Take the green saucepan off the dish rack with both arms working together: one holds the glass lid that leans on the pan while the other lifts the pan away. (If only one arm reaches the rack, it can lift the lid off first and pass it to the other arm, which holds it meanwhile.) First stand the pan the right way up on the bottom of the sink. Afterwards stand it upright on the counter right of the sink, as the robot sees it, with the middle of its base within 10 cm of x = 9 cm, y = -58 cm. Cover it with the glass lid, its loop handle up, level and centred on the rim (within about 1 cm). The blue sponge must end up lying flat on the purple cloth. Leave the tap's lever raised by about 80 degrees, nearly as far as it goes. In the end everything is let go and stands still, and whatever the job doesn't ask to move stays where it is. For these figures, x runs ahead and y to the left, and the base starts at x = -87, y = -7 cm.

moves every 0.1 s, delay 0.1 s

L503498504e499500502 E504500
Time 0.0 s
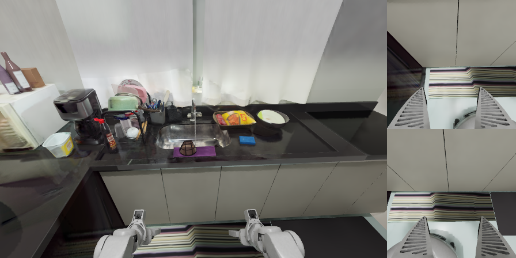C532 R558720345499589546600500503119e551611231 L438718346494586550600504505119e436611229 E500533

L511493516502502498500e497500510
L524486532503504496500e493500522
L534477548504506494500e490499534
L540467560505508493500e487497546
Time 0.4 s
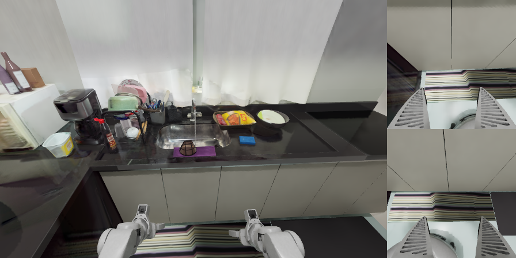C532 R558720345499589546600500503119e551611231 L447713357502585553600498500119e433611237 E500533

L543458568506509493500e483492554
L545450571506511493500e481486561
L539444571505511494500e479479566
L534438569504511495500e478471569
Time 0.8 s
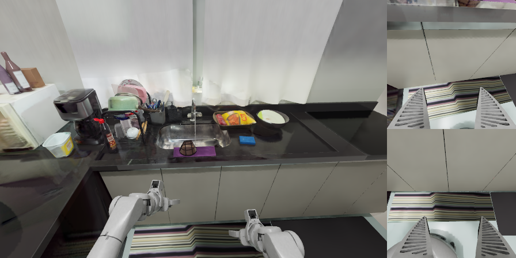C532 R558720345499589546600500503119e551611231 L467696382520580557598487484119e426605258 E500533

L524433565504511497500e477462570
L512429561503510499500e476453567
L498427557502507501500e476444563
L486423553501505501500e476437556
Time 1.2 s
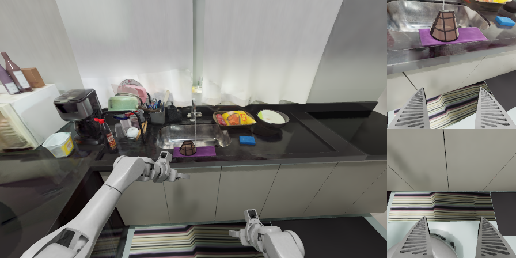C532 R558720345499589546600500503119e551611231 L477671403532577555594483469119e417589282 E500533

L473420549501503501500e476432547
L463417544e477429538
L456414538500498501500e478427529
L450412533500496501500e480428520
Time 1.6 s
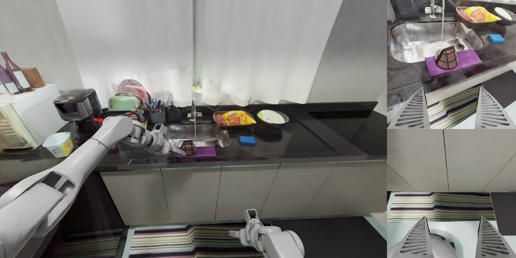C532 R558720345499589546600500503119e551611231 L468643417535578552592481467119e408564298 E500533

L449410528501494499500e481431512
L450413522501493498500e482436503
L451417517501493497500e484442498
L457422512502493496500e486450494
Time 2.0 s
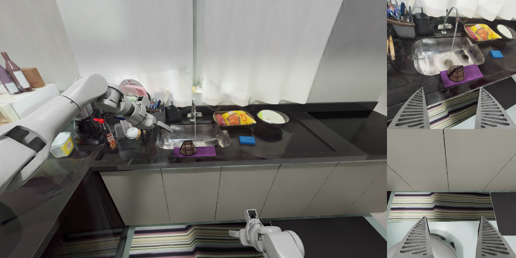C532 R558720345499589546600500503119e551611231 L450612424533577554594478474119e401540301 E500533

L464431507502494495500e487458491
L469444504502495496500e490467490
L478457501502496497500e492476492
L487473500501497498500e495486494
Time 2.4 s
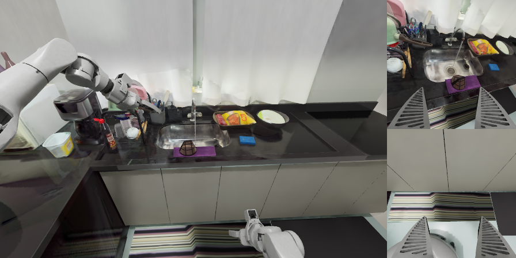C532 R558720345499589546600500503119e551611231 L440590425534574558594473479119e398527299 E500533

L492488500e498493498
L497497499
L498500498
L498500499
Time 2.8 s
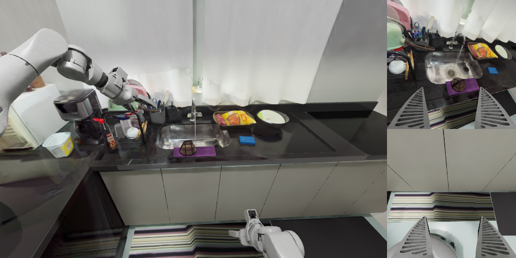C532 R558720345499589546600500503119e551611231 L438587426534574559594472480119e397525298 E500533

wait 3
R496498502501500501500e500500499
R484493511503499503500e499500499
R467485523507498506500e498500499
R451475534511497509500e496499499
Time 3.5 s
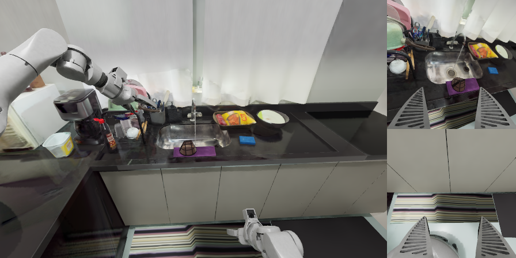C532 R551718349494586550600504505119e551611231 L438587425534574559594472481119e397525298 E500533

R438465542514497513500e495499499
R426452547517498516500e495499500
R418439550519498519500e494499499
R417427548519499521500e493499500
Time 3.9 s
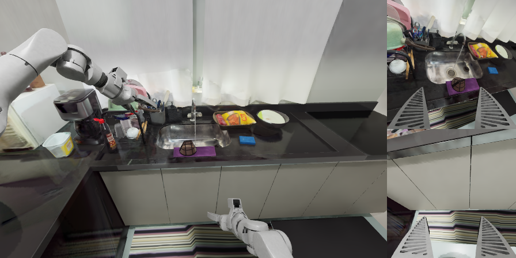C532 R522701366474571566596524511119e549611230 L438587425534574559594472481119e397525298 E500533

R416414546520501524500e493499500
R421403541520503526500e493498499
R433396535520504527500e492498499
R446393528518506529500e492498499
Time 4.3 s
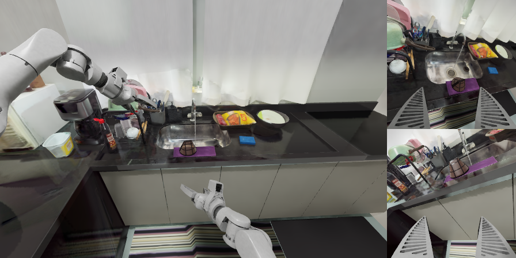C532 R489664380456538581582554519119e546610230 L438587425534574559594472481119e397525298 E500533

R458393521516508531500e493498499
R474400515513510531500e493498498
R490411511509512531500e493498498
R503425507506512531500e493498498
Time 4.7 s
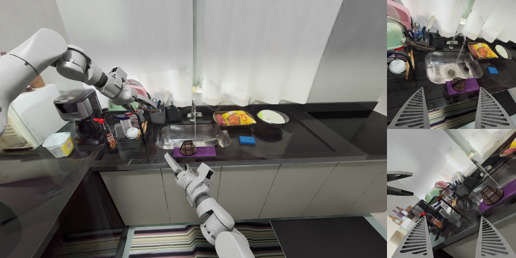C532 R475625386457504590554581522119e544609229 L438587425534574559594472481119e397525298 E500533

R513439504503513530500e494498498
R519455501500513528500e494498498
R523473499497513526500e495498498
R525489497495513524500e495498498
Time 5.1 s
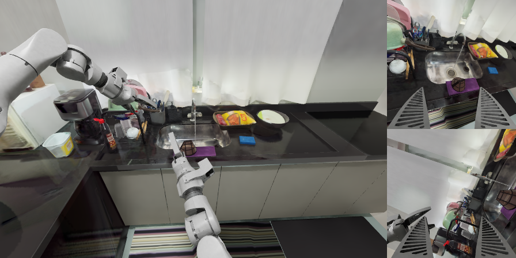C532 R481607386475491596520597514119e541608228 L438587425534574559594472481119e397525298 E500533

R524502494492513522500e496498498
R521513492491511519500e496498498
R517519490491510516500e497499498
R513521489491509514500e497499498
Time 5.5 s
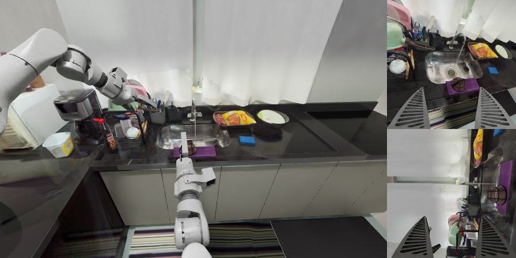C532 R488611383491500600495600500119e540608227 L438587425534574559594472481119e397525298 E500533

R510522489491507511500e498499499
R507521489492505508500e499499498
R505515491494504506500e499499498
R503509495497503504500e499500499
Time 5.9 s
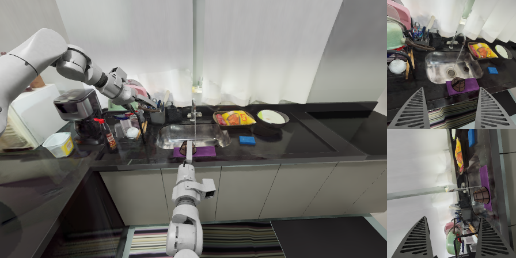C532 R492620379499510599483598490119e539608227 L438587425534574559594472481119e397525298 E500533

R501503498e499500500
hold
hold
hold
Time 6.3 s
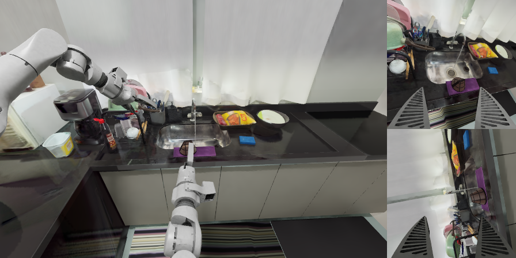C532 R492621379500511599481597489119e539607227 L438587426534574559594472481119e396525298 E500533

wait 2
B504503500
B508505500
B512508500
B516510500
B518512500
B518513500
B518513501
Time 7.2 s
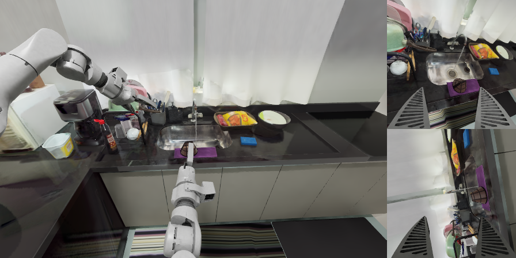C533 R492618380500511599481597489119e539605228 L438585427534574558594472480119e397522300 E500533

B518513501
B518513500
B519512500
B519512500
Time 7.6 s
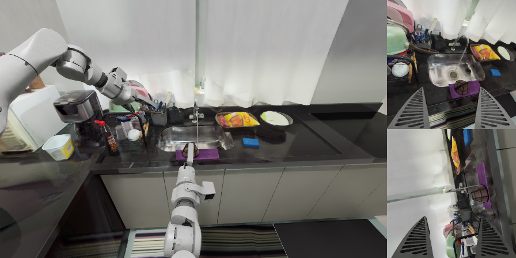C533 R489619382500511599481597489119e537605230 L436585429534574559594472481119e395522301 E500533

B519512500
B519513500
B518513500
B518513500
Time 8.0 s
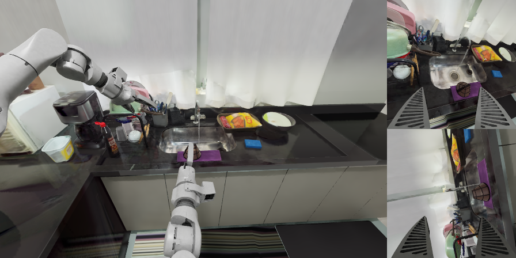C533 R491620379501511599481597489119e537607226 L437587426534574558594472480119e395524299 E500533

B518513500
B518512501
B519512501
B519512500
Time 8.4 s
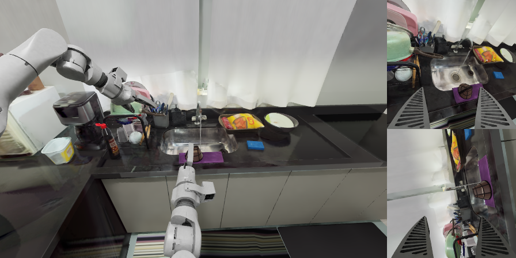C533 R493617380500511599481597489119e540604228 L439584427534574559594472481119e398521299 E500533

B519513500
B518513500
B518513500
B518513500
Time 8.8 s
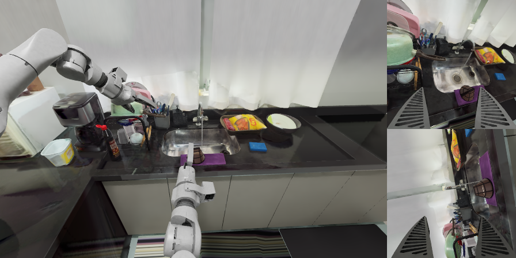C533 R494617381499511599481597489119e542604230 L440583428533574559594472481119e399521300 E500533

B518513500
B519513500
B519513501
B519512500
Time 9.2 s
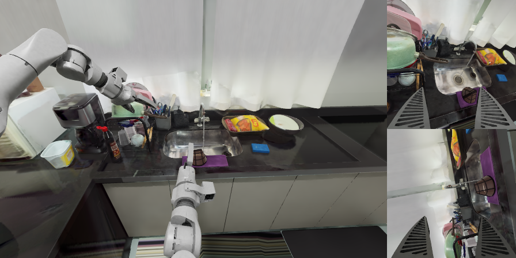C534 R491623380500511599481597489119e538610228 L437590427534574558594472480119e396527300 E500533

B519512500
B518512500
B518512500
B518513500
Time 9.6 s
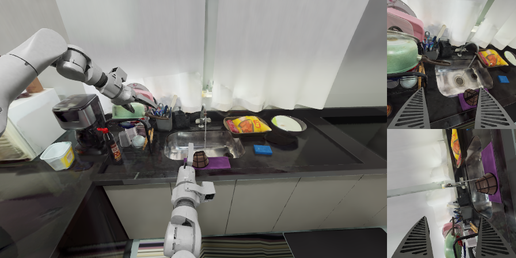C532 R494616381500511599481597489119e540603229 L440583428534574558594472480119e398520301 E500533

B518513501
B518513501
B519513500
B519513500
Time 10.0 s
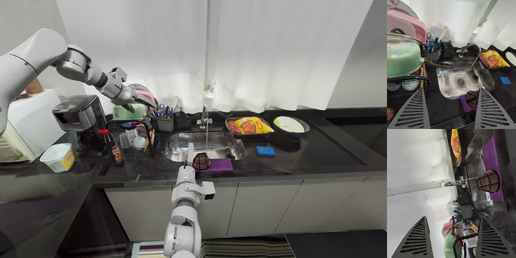C533 R493618382500511599481597489119e541605230 L439584429534574559594472481119e398522301 E500533

B519513500
B519512501
B518512501
B518512501
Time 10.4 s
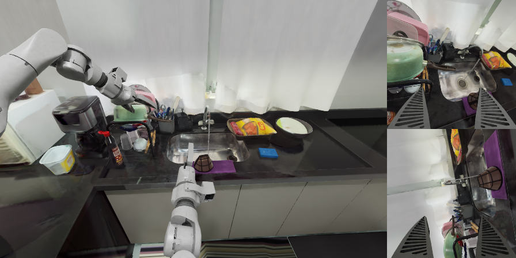C532 R492619385499511599481597489119e540605233 L438585431533574559594472481119e398522303 E500533

B518513500
B518513501
B519513501
B519513501
